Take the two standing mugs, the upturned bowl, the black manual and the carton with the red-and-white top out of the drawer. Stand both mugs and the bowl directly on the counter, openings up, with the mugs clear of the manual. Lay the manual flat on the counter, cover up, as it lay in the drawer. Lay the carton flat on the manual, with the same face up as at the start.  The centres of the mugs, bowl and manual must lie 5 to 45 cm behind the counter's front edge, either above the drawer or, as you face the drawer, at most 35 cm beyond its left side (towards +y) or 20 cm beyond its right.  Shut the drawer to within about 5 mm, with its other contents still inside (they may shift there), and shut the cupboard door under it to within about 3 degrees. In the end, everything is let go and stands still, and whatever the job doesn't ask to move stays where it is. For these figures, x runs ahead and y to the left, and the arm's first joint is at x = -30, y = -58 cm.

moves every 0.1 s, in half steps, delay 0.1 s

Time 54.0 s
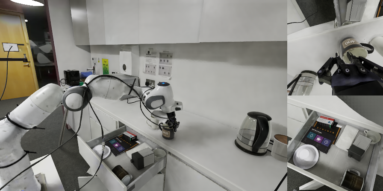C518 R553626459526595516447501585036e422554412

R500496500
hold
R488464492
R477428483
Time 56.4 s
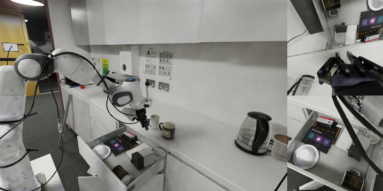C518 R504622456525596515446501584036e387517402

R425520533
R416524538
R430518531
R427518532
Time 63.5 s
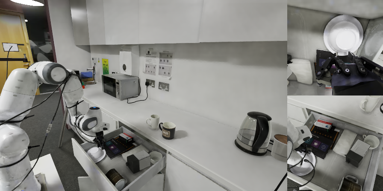C518 R419683481504600503420501560047e382527426

R472500459
R486502473
R496502482
R512504498
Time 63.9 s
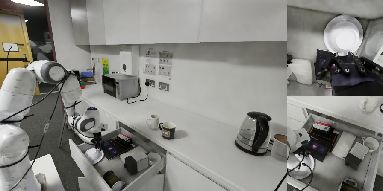C518 R418683479503600503420501560047e382526425

R524506508
R532506518
R526508518
R525510521
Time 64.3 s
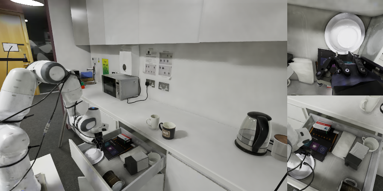C518 R421683480504600503420502561047e382526426

R522510519
R522510519
R522508518
R521508516
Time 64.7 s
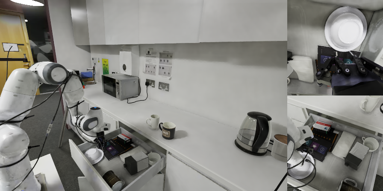C518 R423684483505600503421502561047e383528427

R520508514
R520508514
R517508511
R512508508
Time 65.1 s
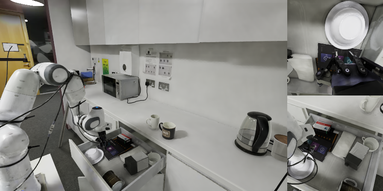C518 R426684484505600503421502561047e384529427

R507508506
R503506503
R503506501
R503504501
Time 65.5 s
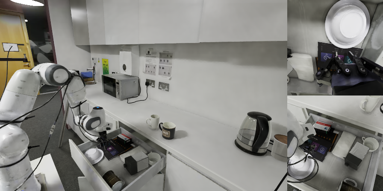C518 R426684485505600503421502561047e385529428

R501504502
hold
hold
hold
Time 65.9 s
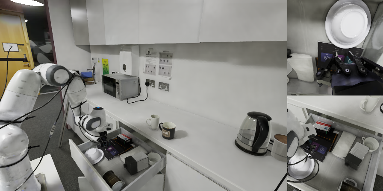C518 R427685485504600503421501561047e385530428

hold
hold
hold
hold
R504508500
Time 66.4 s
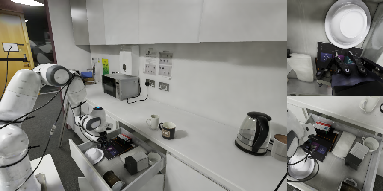C518 R426685485504600503421501561047e386530428

R507516502
R509524501
R508524503
R506522504
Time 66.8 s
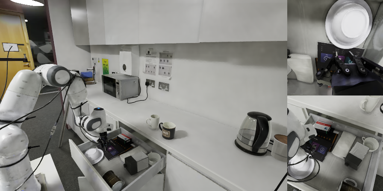C518 R427687485504600502421502561047e387531429

R505520507
R505518507
R505516507
R505516507
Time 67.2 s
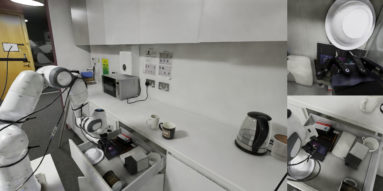C518 R427689484503600501421502561047e388533430

R505516507
R505512507
R505508507
R505508507
